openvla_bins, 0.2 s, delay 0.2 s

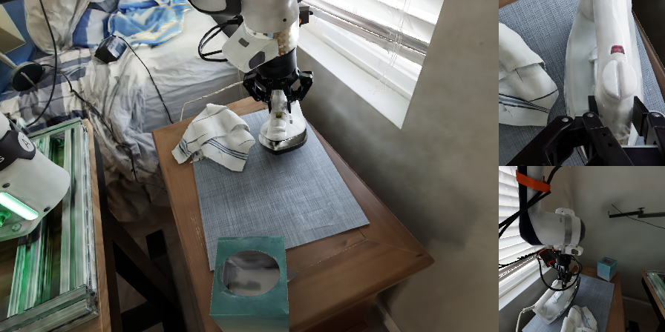R 67 -130 648, 16 49 86, 98 3 -20, 36. Camera 546, -13 -66 -74

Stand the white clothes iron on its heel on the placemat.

124 112 107 128 127 128 0
